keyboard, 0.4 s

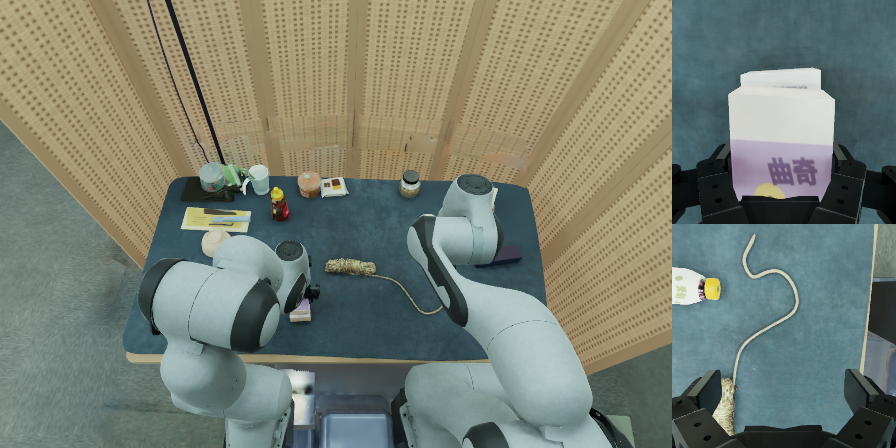R 280 916 478, 0 100 -1, 1 -1 -100, 85. L -112 1169 470, 0 100 0, 100 0 3, 56. Camera 1229, 0 84 55, 100 0 0

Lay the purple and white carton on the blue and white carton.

L> z29
